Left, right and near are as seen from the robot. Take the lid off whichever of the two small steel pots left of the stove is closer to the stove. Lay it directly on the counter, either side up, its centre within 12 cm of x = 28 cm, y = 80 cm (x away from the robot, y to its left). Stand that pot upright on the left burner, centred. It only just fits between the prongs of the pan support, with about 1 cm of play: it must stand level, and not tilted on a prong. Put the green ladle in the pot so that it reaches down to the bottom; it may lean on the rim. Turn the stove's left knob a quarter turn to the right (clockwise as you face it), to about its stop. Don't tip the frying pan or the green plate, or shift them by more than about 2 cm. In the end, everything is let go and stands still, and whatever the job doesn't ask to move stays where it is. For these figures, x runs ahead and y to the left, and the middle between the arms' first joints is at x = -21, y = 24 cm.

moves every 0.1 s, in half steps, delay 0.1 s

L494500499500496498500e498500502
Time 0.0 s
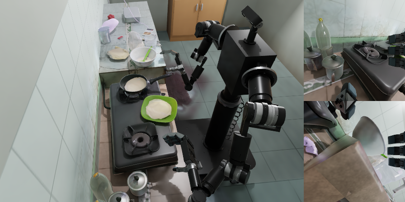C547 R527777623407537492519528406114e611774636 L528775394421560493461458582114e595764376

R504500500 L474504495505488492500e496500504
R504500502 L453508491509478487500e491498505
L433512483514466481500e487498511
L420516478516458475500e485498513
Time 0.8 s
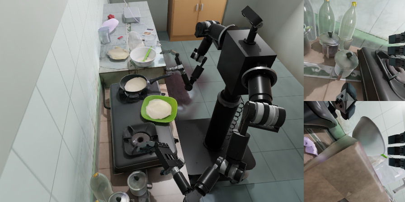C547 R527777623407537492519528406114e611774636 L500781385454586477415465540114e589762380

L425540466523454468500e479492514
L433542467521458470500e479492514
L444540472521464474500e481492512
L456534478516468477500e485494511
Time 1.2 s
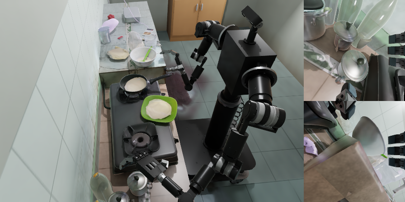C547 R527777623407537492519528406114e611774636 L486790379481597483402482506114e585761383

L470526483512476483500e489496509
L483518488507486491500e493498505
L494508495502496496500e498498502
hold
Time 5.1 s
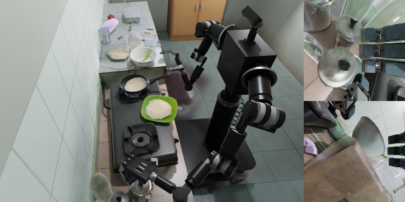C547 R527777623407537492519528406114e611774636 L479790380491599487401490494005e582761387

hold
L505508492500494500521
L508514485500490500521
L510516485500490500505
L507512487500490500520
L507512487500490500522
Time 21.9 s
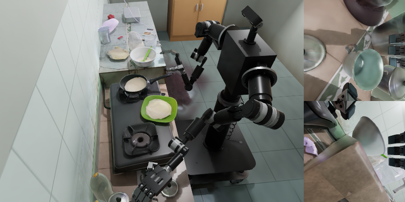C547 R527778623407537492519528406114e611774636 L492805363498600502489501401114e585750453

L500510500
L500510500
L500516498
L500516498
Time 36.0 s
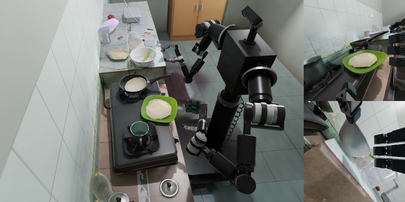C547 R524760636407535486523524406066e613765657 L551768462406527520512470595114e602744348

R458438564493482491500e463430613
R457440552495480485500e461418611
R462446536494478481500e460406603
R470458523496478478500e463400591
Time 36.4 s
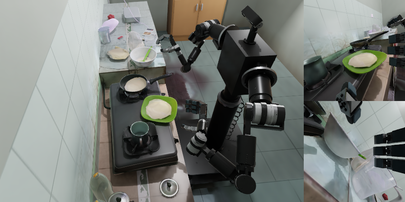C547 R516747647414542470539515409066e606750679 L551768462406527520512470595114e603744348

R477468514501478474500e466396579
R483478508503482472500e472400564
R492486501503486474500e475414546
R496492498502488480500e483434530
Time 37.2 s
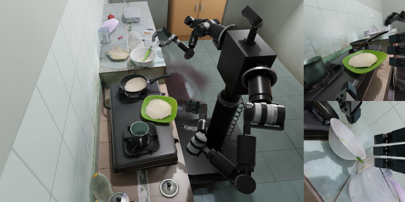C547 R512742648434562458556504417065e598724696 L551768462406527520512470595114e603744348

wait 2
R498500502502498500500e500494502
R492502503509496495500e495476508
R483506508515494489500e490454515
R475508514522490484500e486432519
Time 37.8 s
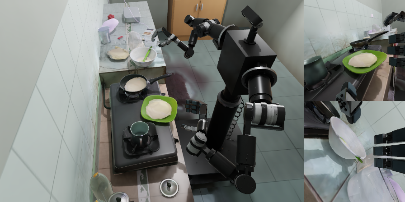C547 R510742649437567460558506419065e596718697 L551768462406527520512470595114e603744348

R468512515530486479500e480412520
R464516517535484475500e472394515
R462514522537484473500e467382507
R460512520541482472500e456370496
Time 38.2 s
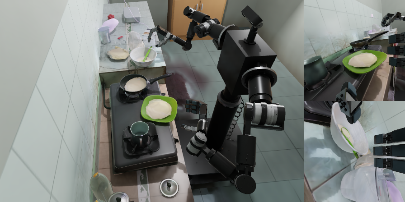C547 R503746653455585472569513428065e591698700 L551768462406527520512470595114e603744348

R464520517546480466500e449362483
R462516514544480464500e443362466
R465516511544482464500e439368450
R469514505544482464500e434376433
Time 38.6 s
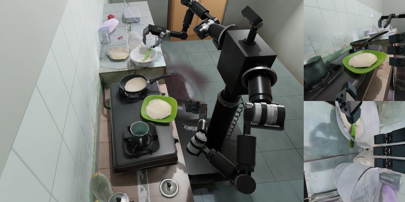C547 R496750656482598498581514444065e580671693 L551768462406527520512470595114e603744348

R474514499542484466500e434384419
R478512494541484468500e435400409
R485512488539486468500e441412402
R489510485535488471500e447428402
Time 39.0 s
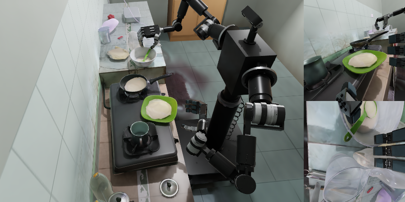C547 R491753656505596528590508457065e567649676 L551768462406527520512470595114e603744348

R492510481531488475500e455444405
R496510481526490478500e462458416
R498508482520492482500e471468427
R499506486515494487500e479480446
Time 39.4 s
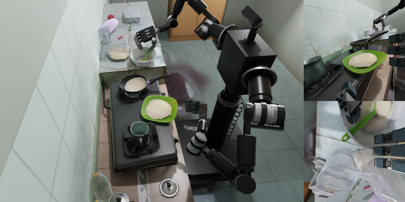C547 R491755652518587547593500464065e559639660 L551768462406527520512470595114e603744348

R499504492509496493500e489490469
R499502494e495496485
hold
hold
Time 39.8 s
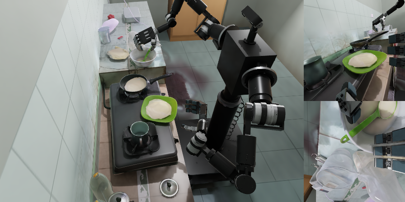C547 R490755651519584550594499466065e557637654 L551768462406527520512470595114e603744348

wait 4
R500510502502500500491
R500520504502498500491
R498522504
R498518502502500500500
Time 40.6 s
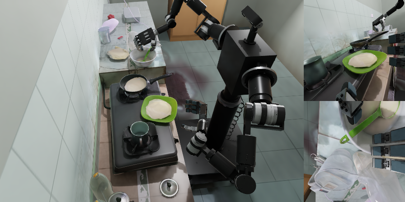C547 R490758652519584551594499466057e555639654 L551768462406527520512470595114e603744348

R500516502502500500492
R500516502502500500491
R500514500
R500512500
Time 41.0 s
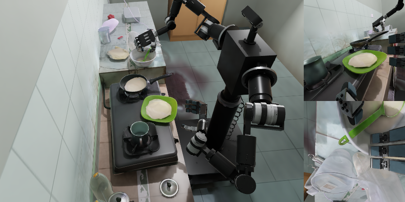C547 R490761652518583553594500467047e552642655 L551768462406527520512470595114e603744348

R500512502
R500510500
R500508500
R500508500500498500494
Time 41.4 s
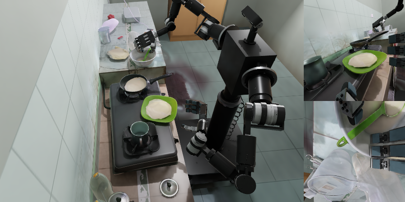C547 R489763652518583553594501467047e551644656 L551768462406527520512470595114e603744348

R502508500500498500494
R502508500
R500508500
R500506500
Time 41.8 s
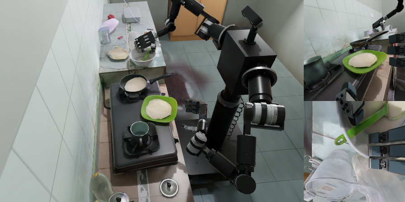C547 R489765652518583553595501468041e550645656 L551768462406527520512470595114e603744348

R502506500
R500506500
R500506500
R500504500
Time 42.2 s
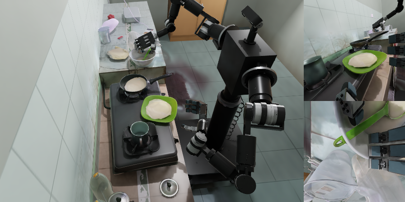C547 R489766653517583554595501468041e549646657 L551768462406527520512470595114e603744348

R502504500
R502506498
R500506498
R500506498
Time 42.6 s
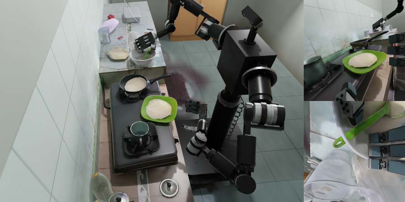C547 R489766653517582554595502468040e549647657 L551768462406527520512470595114e603744348

R502506498
R502506498e505506513
R502504500e505504511
R502504498
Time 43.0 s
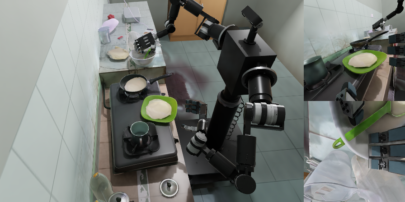C547 R489767653517582554595502468041e549648658 L551768462406527520512470595114e603744348

hold
hold
hold
hold
R502502500500502500488
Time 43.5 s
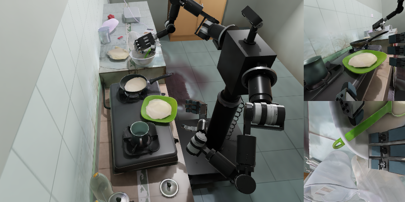C547 R489767653517582554595501468040e549648658 L551768462406527520512470595114e603744348

R502504500500502500488
R502506500
R502506500
R502504500
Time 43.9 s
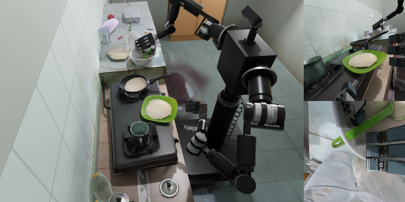C547 R489768653518582554594501467028e548649658 L551768462406527520512470595114e603744348

R502502500498500500480
R502502498498500500480
hold
hold
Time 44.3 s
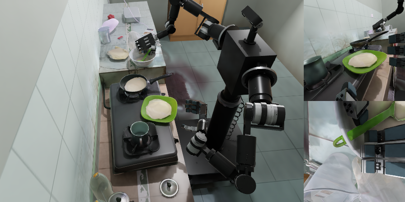C547 R489769652518583553595501467007e548649659 L551768462406527520512470595114e603744348

hold
hold
hold
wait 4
R500488500
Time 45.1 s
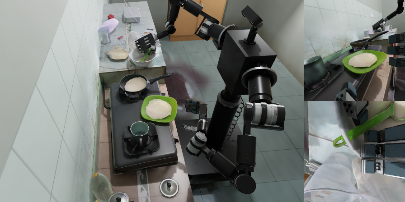C547 R489769652517583553594501467006e549649659 L551768462406527520512470595114e603744348

R498476500
R498472502
R498470500
R500470500
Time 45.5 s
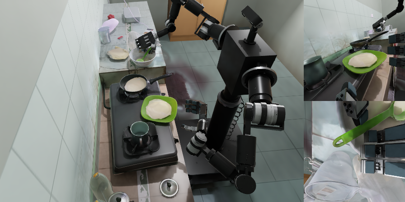C547 R490764652519583552594500467006e551645658 L551768462406527520512470595114e603744348

R500472500
R498486500
R498496500
hold
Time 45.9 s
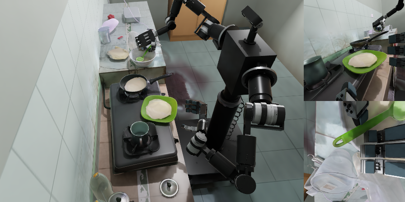C547 R490761652518583552594500467006e554641656 L551768462406527520512470595114e603744348

hold
R497486494e511488495
R492454479498496498500e535462491
R491418469496494498500e569438491
R494390477e595428491
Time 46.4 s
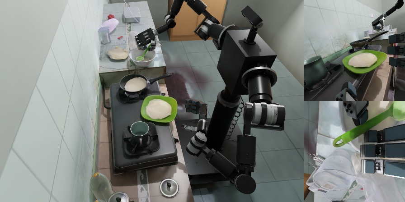C547 R489752648519584551595498469006e562635655 L551768462406527520512470595114e603744348

R503384494504500502500e607432492
R509396509506504503500e601446494
R509432511e569470495
R503474506e526488499
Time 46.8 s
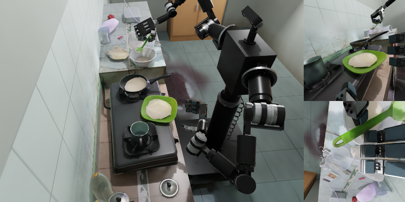C547 R490731648519583552594499467006e578624654 L551768462406527520512470595114e603744348

R500494502
hold
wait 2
R496498498502498502500e497498494
R487494491508494503500e491496485
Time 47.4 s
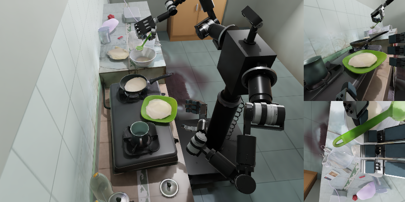C547 R490730648518583553595500468006e580623653 L551768462406527520512470595114e603744348

R474486483514486503500e484494474
R461480470520478504500e477492464
R450476459528472505500e472494453
R441474444534466505500e466494440
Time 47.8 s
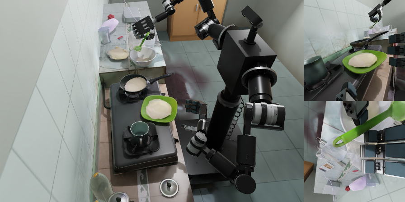C547 R482726643507575566598507482006e576622645 L551768462406527520512470595114e603744348

R434474431536460506500e462498432
R426474414540456506500e457502423
R422476394545452508500e454508415
R422482372547448511500e455514407
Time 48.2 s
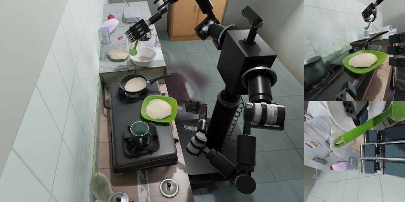C547 R466720624479552583598512517006e567622630 L551768462406527520512470595114e603744348

R426488352545448512500e455522403
R430494330545446514500e458530399
R441502307541444516500e462538396
R455510287538444518500e466546392
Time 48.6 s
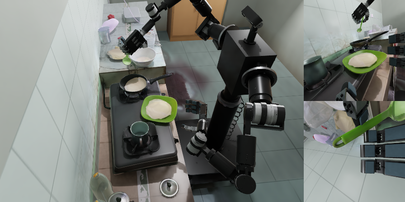C547 R451718588442520579581510558006e559628609 L551768462406527520512470595114e603744348

R472516272534446519500e472554395
R491520260530446521500e480560398
R514522258522448522500e487562404
R532522258516450522500e495566409
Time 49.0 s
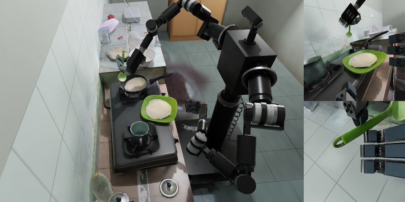C547 R448721538415494552551504586006e554640588 L551768462406527520512470595114e603744348

R553522266510454519500e500566416
R570516278504458520500e507564424
R578512297500462518500e513562429
R586502297496462520500e526564422
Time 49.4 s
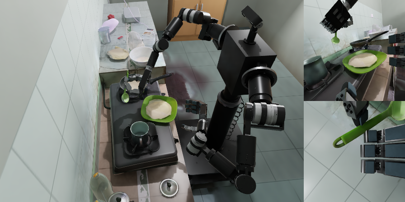C547 R460726495405482525524505597006e552653574 L551768462406527520512470595114e603744348

R598494299492464521500e541562412
R601486315490468521500e558554405
R596484343490476517500e572540403
R583484375493484513500e584524404
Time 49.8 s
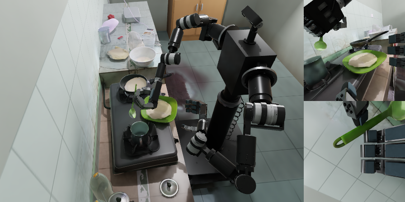C547 R476726465403475507504512599006e549666570 L551768462406527520512470595114e603744348

R566482406493488513500e592504407
R549482432495492512500e595482413
R523490468497496510500e596458421
R505496494e595436429
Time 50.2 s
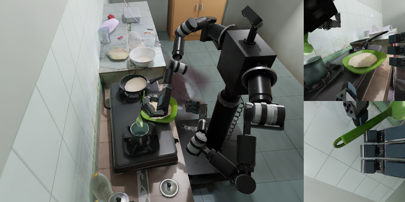C547 R485724451405470502498516599006e548675567 L551768462406527520512470595114e603744348

Re597430431
Re597430429
Re597432429
Re597432429
R498512500498498498500 L500500500500500500460
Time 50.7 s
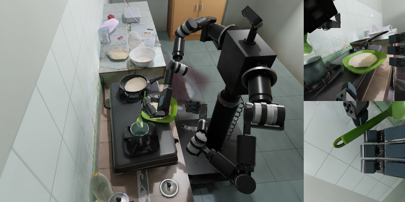C547 R485724452405470502498515599006e548677567 L551768462406527520512470595114e603744348

R496524500496494498500 L500500500500500500460
R496530502496494496500 L500500500500500500471
R495532506496496496500 L500500500500500500465
R498530504
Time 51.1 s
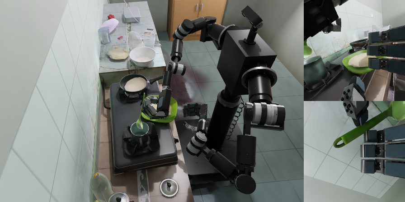C547 R484729452404471499493518598006e545682569 L551768462406527520512470595041e603744348

R498530502e491536505
R500530500e491538505
R500530500
R500530500
